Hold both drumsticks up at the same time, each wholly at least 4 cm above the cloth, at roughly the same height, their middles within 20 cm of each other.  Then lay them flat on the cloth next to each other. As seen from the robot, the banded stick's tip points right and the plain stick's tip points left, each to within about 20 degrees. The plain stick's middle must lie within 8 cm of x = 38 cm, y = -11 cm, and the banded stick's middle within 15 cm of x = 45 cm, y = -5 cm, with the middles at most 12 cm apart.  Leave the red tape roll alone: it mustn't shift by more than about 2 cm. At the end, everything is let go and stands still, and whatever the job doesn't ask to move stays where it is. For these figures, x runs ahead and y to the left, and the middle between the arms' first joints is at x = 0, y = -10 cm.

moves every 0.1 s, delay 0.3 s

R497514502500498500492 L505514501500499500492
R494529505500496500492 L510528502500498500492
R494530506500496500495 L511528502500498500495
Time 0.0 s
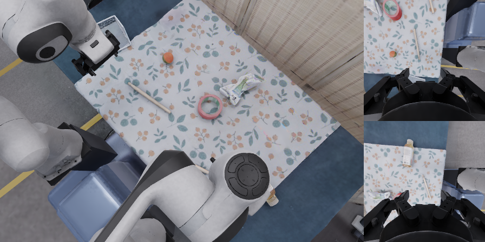C579 R527678244503600499432501427085e443595159 L438680330501600500431501428085e354595246

R495527506501496500489 L511526502500498500489
R496526506501495501489 L511525502500498500489
R493536506501495501492 L513535501500498500492
R496525505 L510525501
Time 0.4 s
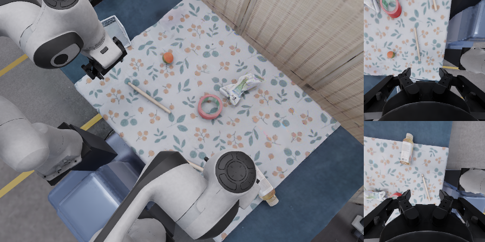C579 R525687245503600499435501424075e445594160 L440689331501600500433500426075e358592250

R497522505501497500489 L509520502500499499489
R496525505500495500489 L509523502500498500489
R493538506500495501493 L512536502500497500493
R496525504 L510526501
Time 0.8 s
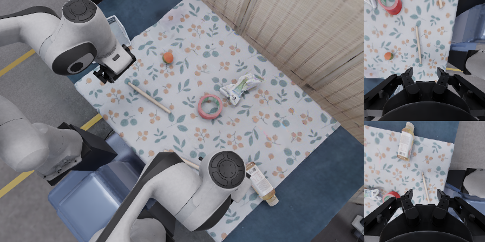C579 R522698247502600500440501420064e449592164 L444700331500600500434500425064e365589257

R498521504501497500490 L508521501500499499490
R496525504501495500489 L508524501500498500489
R493539505500494501491 L511537501500497500492
R497526504500497501500 L509525502
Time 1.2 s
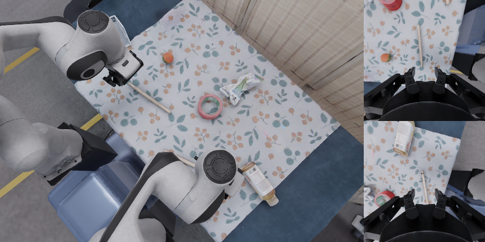C579 R520710249501600500445500417054e454589169 L448711332500600500436500423053e373587264

R499521505501497500500 L507520503
R498524504501496500500 L506522502500498500500
R495534503500496500500 L507533501
R498527504500497501500 L506527502
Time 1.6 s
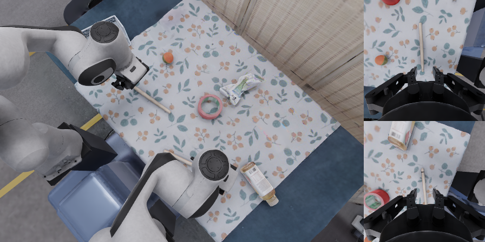C579 R518721250500600499450500414044e461587176 L451722332500600500439500421044e381587271

R500517504500497500500 L504516503501499500500
R500513502 L502513502
R500515501 L502515501
R500513501500499500500 L502514501500499500500
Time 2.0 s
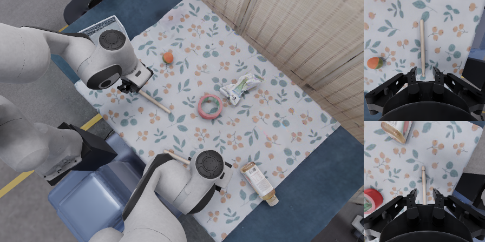C579 R517732251500600500455500411044e469587187 L453732332500600500440500420044e390588280

R500510501 L502509502
R500508501 L502507501
R500507502501499500500 L502508501
R500508502 L501508501
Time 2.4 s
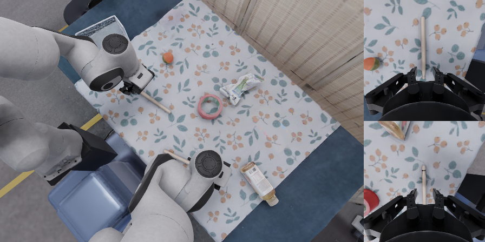C579 R517737251500600500456500410044e473587192 L453737333500600500441500419044e394589284

R500508501 L501508501
R500506500 L501506501
R501502501 L501503501
hold
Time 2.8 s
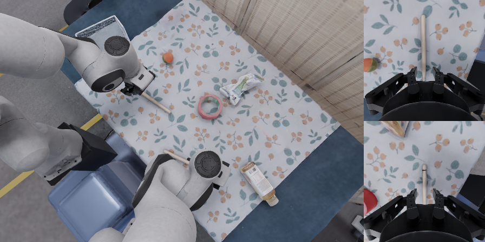C579 R517740251500600500457500410044e475587195 L453740333500600500441500419044e396590286

hold
hold
hold
R502511500499499500500 L501510501
R503519500 L502519501500499500500
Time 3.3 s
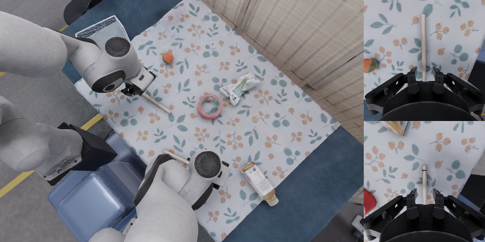C579 R517741252500600500457500410044e477588197 L454741333500600500441500419044e398590288

R504522500 L503522502
R504516500 L503516502
R502509500 L502509502
R501508500 L501508500
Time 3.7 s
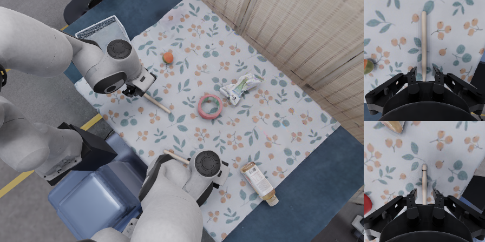C579 R517746251500600499458499409044e480589201 L454746333500600500442500419044e401592291

R501508500 L500509500
R501508501 L501508500
R501508501 L501507501
R501508501 L501507501
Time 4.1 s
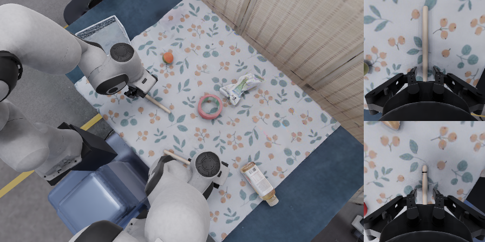C579 R518750251500600499458499409044e485591206 L454750333500600500442500419044e405594295

R501506500 L500507501
R500503500500500500460 L500504500500500500460
R500501501500500500460 L501501500500500500460
R500500501500499500460 L501499500501500500460
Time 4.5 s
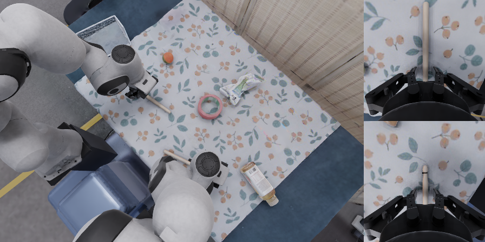C579 R518753251500600499458499409044e487593209 L454753333500600500442500419044e407596297

R500500501500499500470 L500499500500500500469
R500500500500500500480 L500499499500500500478
R500501500500500500486 L499500500500500500485
R500501500500500500486 L500500499500500500485
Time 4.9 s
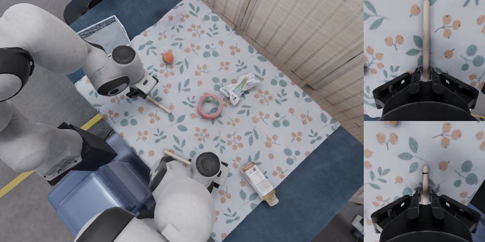C579 R518753251500600500458499409017e488593210 L455754333500600500442500419019e408596298

R500501500500500500486 L500499499500500500485
hold
hold
hold
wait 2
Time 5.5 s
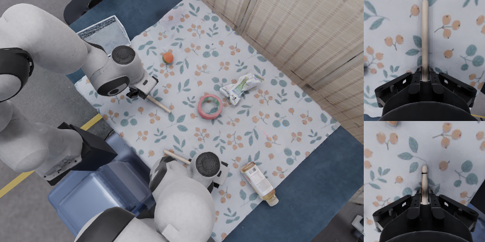C579 R518753251500600499458499409014e488593210 L455754333500600500442500419015e407596298

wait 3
R499486501 L500488500
R499472501 L501475500
R493456508500504500490 L505460496500501500490
R487452514500508500490 L508456492500503500490
R481467523500509501490 L516468487500504501490
R480482527500508501490 L521481485500503501490
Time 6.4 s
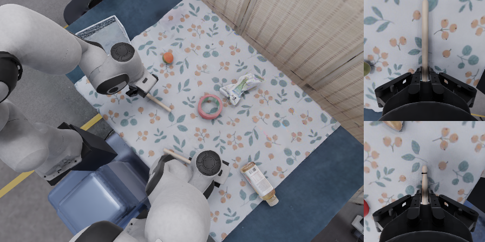C579 R518746252500600500457500410014e483590204 L455747333500600500442500419015e403593293

R481493527500508501490 L523491485499503500490
R480495528500508500490 L524495485500503500490
R480496527500508500490 L523498485500503500490
R482499524500507500490 L523500485500503500490
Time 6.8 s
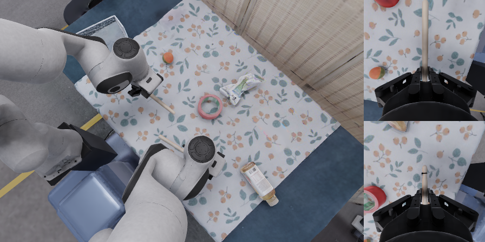C579 R511735262500600500446500416014e472587195 L462735328500600500438500422015e396589283

R489500517500505500490 L516501491
R492499513500504500490 L512501495500501501490
R492499512500503500490 L511502494
R491500511500503500490 L512503493500501500490
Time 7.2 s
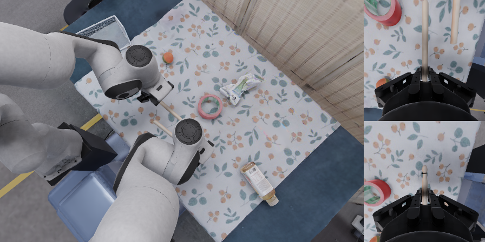C579 R504734272500600500438500422014e473588199 L471733322500600500434500425015e398590283

R493500509 L509502495500501500490
R496500507500502500490 L506502498
R496499507 L507501497501501500490
R495499506500502500490 L507502497
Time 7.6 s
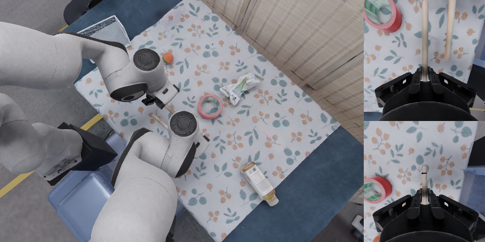C579 R500734277500600500434500425014e473588201 L476734319500600500433500426015e401590284

R495499506 L506502497
R495499506500502500490 L506502497500501500490
R498500504 L504502499
L503501500
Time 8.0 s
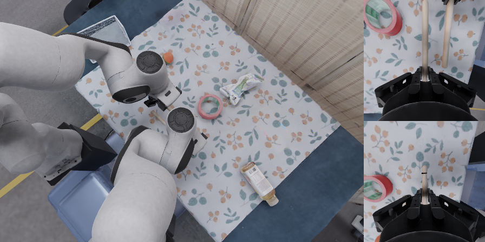C579 R499734279500600500432500427014e474589203 L478734318500600500432500427015e402591284

hold
hold
hold
hold
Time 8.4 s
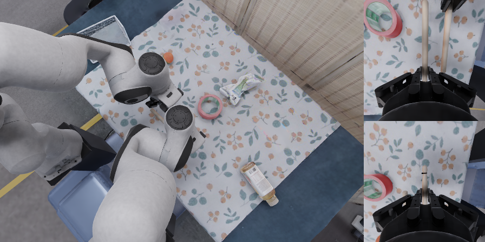C579 R498734281499600500431500428014e474589204 L479734317500600500431500427015e402591284

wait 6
R499514499 L500515500
R499527499 L500528500
R500526501 L500527500
R502521502 L501519502
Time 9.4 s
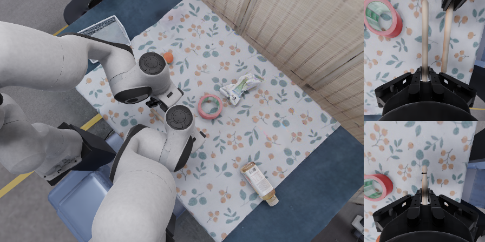C579 R498734280500600500431500428014e475589204 L479735317500600500431500427015e403591285

R502514503 L501512502
R500518501 L500517500
R500517502 L500518499
R501511503 L501511501
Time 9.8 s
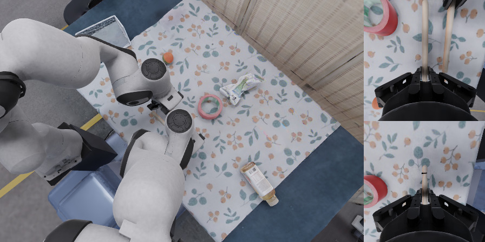C579 R498743280500600500431500428014e479592212 L479744317500600500431500427015e410595290

R500507502 L501505501
R499508501 L500505501
R500508501 L500507501
R501508502 L500508501
